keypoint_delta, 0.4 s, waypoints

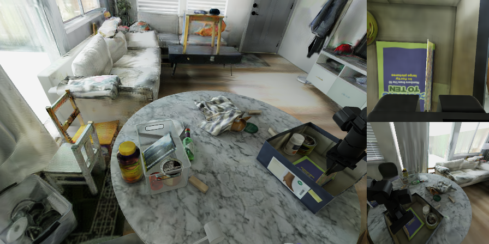R 548 505 377, 20 98 7, 49 -3 -87, 1. Camera 604, 4 63 78, 100 -6 0

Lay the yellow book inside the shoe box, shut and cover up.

R500505505518498490513496498
